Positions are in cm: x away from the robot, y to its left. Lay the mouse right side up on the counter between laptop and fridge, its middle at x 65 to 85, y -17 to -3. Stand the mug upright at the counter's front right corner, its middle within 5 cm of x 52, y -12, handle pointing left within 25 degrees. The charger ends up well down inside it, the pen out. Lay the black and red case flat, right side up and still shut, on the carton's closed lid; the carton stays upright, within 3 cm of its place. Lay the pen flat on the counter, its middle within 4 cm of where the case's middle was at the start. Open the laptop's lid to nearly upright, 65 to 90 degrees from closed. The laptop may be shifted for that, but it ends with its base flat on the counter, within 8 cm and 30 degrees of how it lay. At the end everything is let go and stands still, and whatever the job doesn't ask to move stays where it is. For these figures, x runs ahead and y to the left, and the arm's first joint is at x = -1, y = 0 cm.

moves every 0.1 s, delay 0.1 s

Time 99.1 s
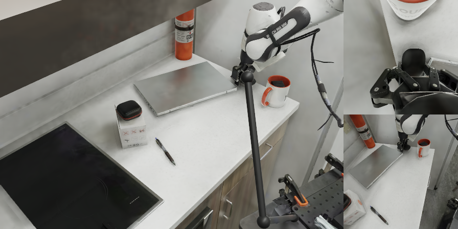C541 R571702533497599516419507442063e621573436

R498507510502498502490
R498505510502498502490
R498505510502498502490
R499505509
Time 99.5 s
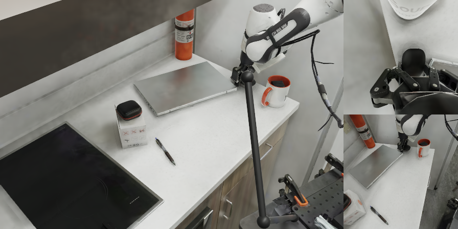C541 R571703533496598517419507442063e621574437

R499505507
R499503504
R499501502
hold
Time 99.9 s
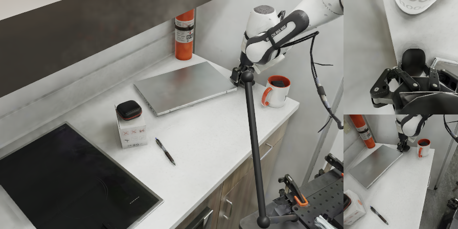C541 R571705536495598518420507440063e621576438

R500498499
R500498498
R500499498
R500499498
R500499498
R500499498
R500499498
R500499498
R500498498500501500514
R500498498500501500512
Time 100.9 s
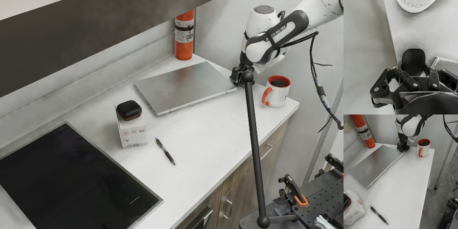C541 R571705536495598518420507440063e621576438

R500498498500501500512
R500497498500501500508
R500483497
R500470497
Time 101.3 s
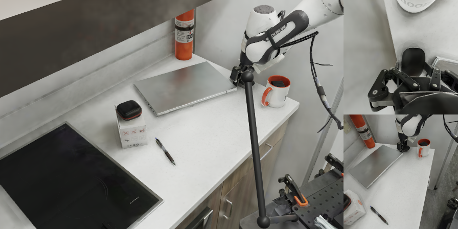C541 R571704536495598519420507440075e621575438

R490466505500498502500
R480467511500495505500
R479477513499494506500
R474488520499494507509
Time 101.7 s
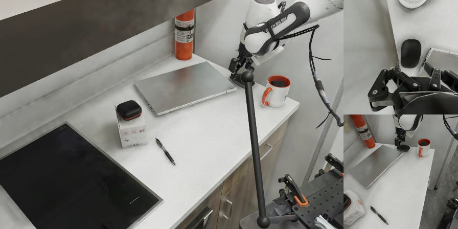C541 R566693539491597520421505438075e621573436

R470497526500493508509
R464504531500493509509
R459508535500493511500
R457511537500493512500
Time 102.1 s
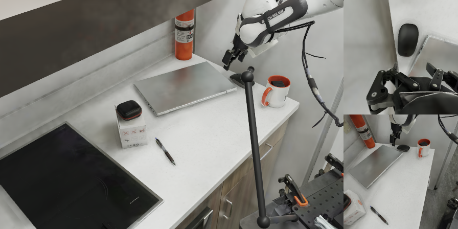C541 R559689544484596521425502434083e622576438

R458511538500494513500
R459511539500494514500
R459510540501494515500
R462509539501495515500
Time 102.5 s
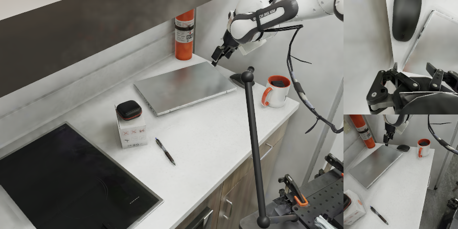C541 R547690552472594522430496429083e621586444

R463511539501496516500
R467513536501496515500
R472514533501497514500
R480520525501498511500
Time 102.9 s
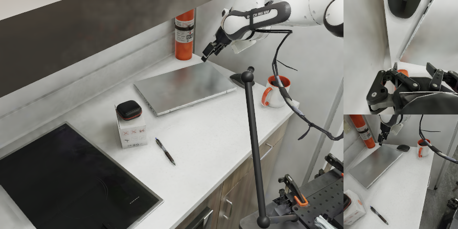C541 R536690561459588522435489425083e619598449

R487523518501499508500
R491524512500499506500
R492521509500499505500
R493515508500500504500
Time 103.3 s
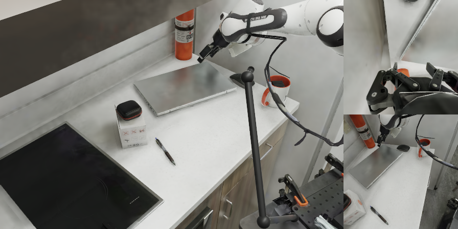C541 R532696565453585522437485424083e618608451

R495513507500500504500
R496513506
R497515505
R497517505
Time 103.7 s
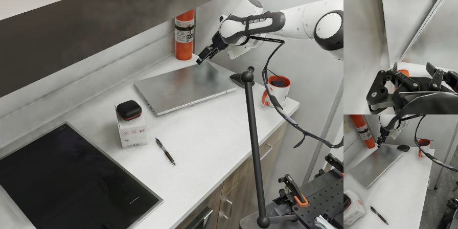C541 R532698566452585522438484423083e617611451

R497517504
R497514505
R497511505
R497508505
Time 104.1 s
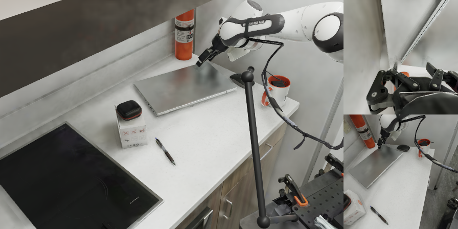C541 R531700565451585521438484423083e617613451

R498507505
R498507505
R498507505
R498507505
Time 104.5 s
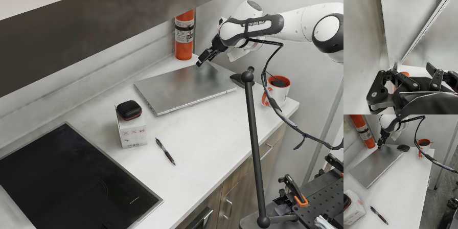C541 R531700566451584522438484423083e617614451

R498506504
R499503502
hold
R499498500
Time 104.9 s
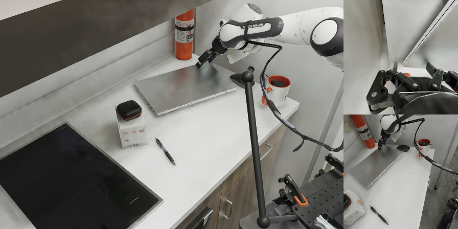C541 R531703567449583522438483424083e616617452

R499497499
R500498499
R501499498
R501500498
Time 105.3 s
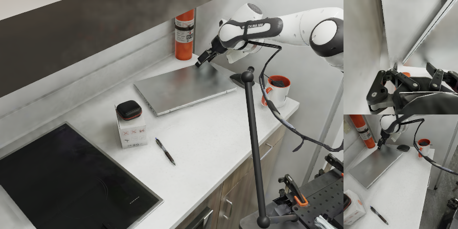C541 R530702567449583522438483424083e616617451

R502500498
R502500498
R502500498
R502500498
R494500491
R486500485500498499500
R482500480500496499500
R481499479500495500500
R485498482500495500500
R484498480499495500500
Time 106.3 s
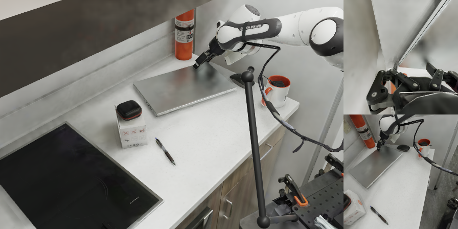C541 R528703565449583522440483422083e615616451

R484497480498495500500
R483496480498495500500
R483495479498495500500
R483494479498495500500
R483493479498495500500
R483493479498496500500
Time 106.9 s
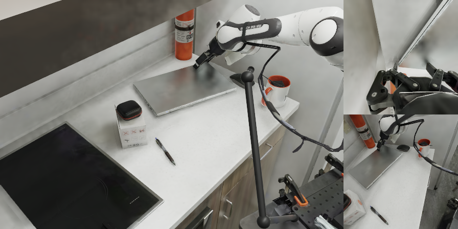C541 R528703564449583522440484421083e616616451

R484492480498496500500
R484491480498497500500
R484491481498497500500
R485490482498497500500
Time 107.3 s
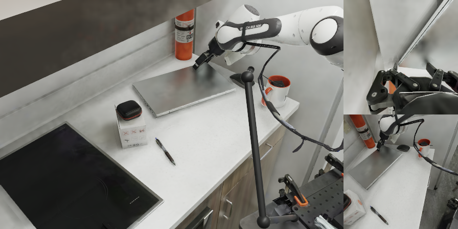C541 R527702564449583521441484421083e616615451

R485489482498497500500
R486489483498498500500
R486488483498498500500
R487487484
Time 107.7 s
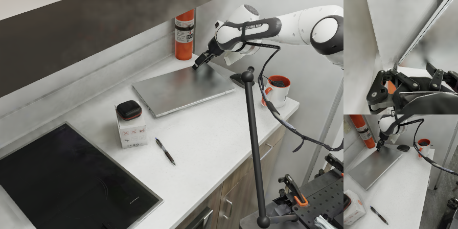C541 R527702563449583521442484420083e616615451

R487487484
R487487485
R488487485
R488487485
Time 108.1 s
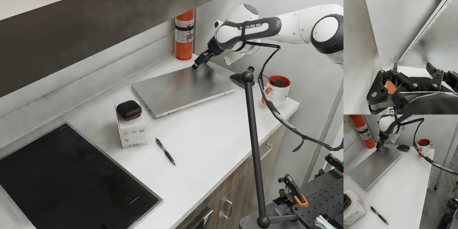C541 R526701562449583521442484420083e616614451

R488487485
R489487485
R489487486
R489487486
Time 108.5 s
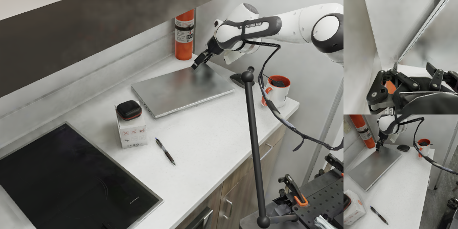C541 R526700562449584520442484420083e616613451

R489487486
R489487486
R489487485
R488486485
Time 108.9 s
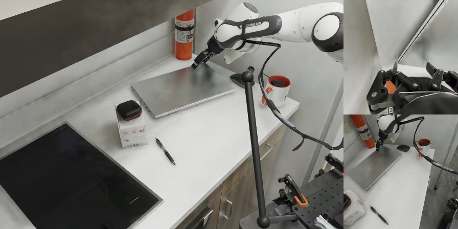C541 R526700562449584521443485420083e616612451

R488486485
R488487485
R488487484
R488487484
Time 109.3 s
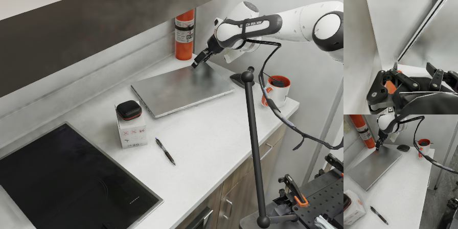C541 R526699562449584521443485419083e616611451

R488487484497500501500
R487487484497500501500
R487487484497500501500
R487487483497500501500
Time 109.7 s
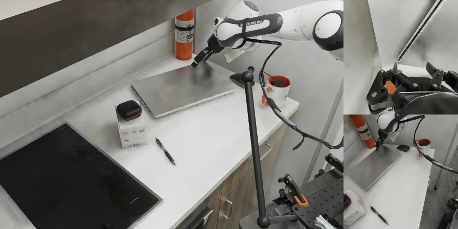C541 R526698562449584521443485419083e616611451

R487487483497500501500
R487487483497500501500
R487487483497500501500
R486487483497500501500
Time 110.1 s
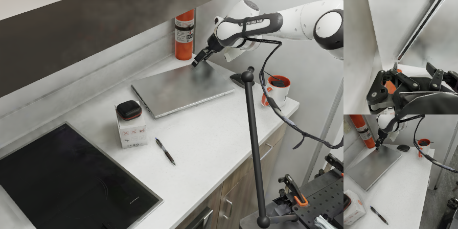C541 R526697562449584521443485419083e616610451

R492488488497501501500
R496489492497501501500
R499490496497502501500
R500491496497502501500
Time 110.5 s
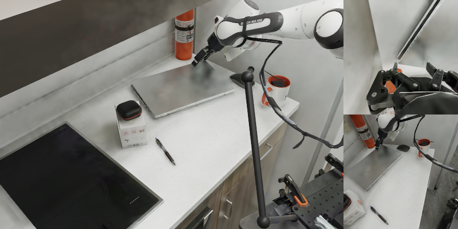C541 R526696562449583521443485419083e617610451

R503492498497502501500
R505495500497502501500
R508497502497502500500
R509498504497503500500
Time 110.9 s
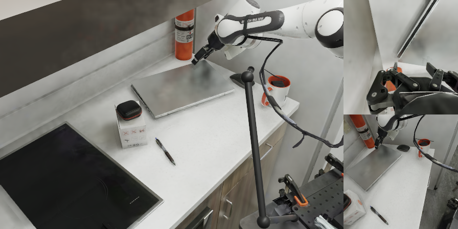C541 R526695562448583521442484420083e617609451

R509498505498503500500
R509498506498503500500
R506499504498502500500
R504499503
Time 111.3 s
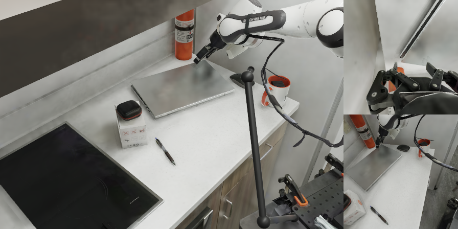C541 R528695563449583521442484420083e618609451

R502499502
R501500502
hold
hold
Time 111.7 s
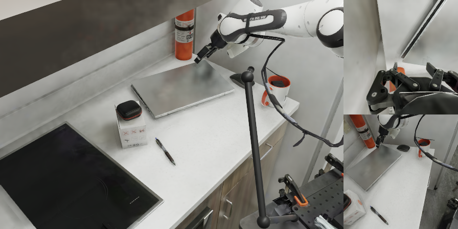C541 R529694563449584520442484421083e618609451

hold
hold
hold
hold
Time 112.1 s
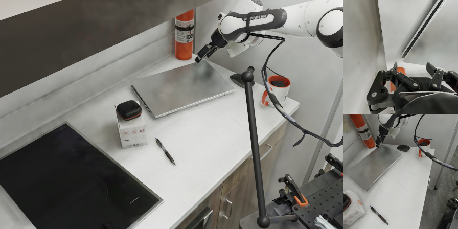C541 R529694564449584520441483421083e618609451

hold
hold
hold
hold
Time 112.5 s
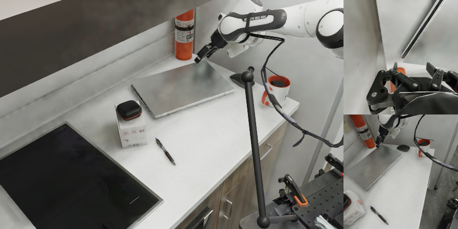C541 R529695564449584520440482422083e618610451

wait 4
R500499501499507502500
R499498502496514505500
R499498503495520508500
R499499501494522509500
